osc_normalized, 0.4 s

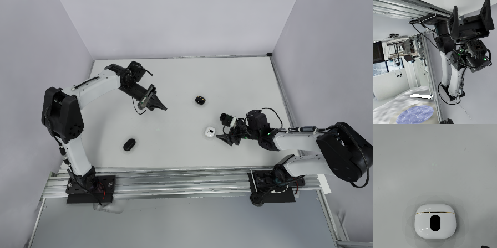R 214 -175 76, 39 74 -54, 89 -46 0, 72. L 248 76 224, -44 -83 -33, 83 -52 21, 0. Camera -197 -12 876, 49 0 -87, -3 -100 -2

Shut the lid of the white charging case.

[0.003, 0.000, 0.007, 0.000, 0.000, 0.000, -0.54, 0.000, 0.000, 0.000, 0.000, 0.000, 0.000, 1.00]
